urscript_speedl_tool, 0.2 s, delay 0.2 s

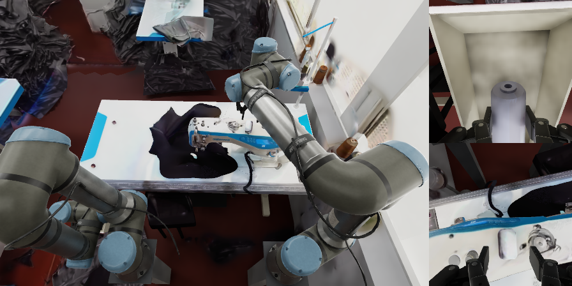R 162 794 628, -4 98 -20, -98 0 22, 57. L -515 1143 367, 0 94 35, -100 0 1, 44. Camera 1083, 2 84 54, 100 -2 0

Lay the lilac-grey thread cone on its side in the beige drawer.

speedl(in_tool([0.000, 0.000, 0.000, 0.00, 0.00, 0.00]), a=5) # right
rq_move(91) # right
speedl(in_tool([-0.090, -0.001, 0.032, 0.00, 0.00, 0.00]), a=5) # left
rq_move(241) # left
